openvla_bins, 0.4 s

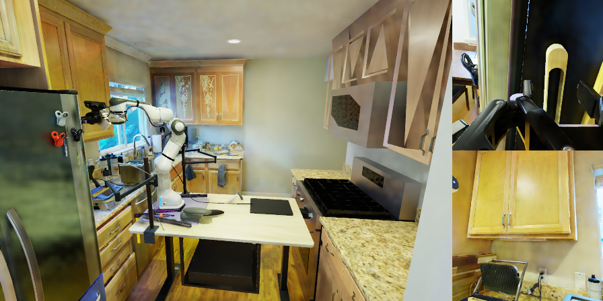R -844 -160 1197, -13 31 -94, -99 -10 10, 49. Camera 772, 0 -98 -20

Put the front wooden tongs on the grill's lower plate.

126 133 111 128 128 128 148
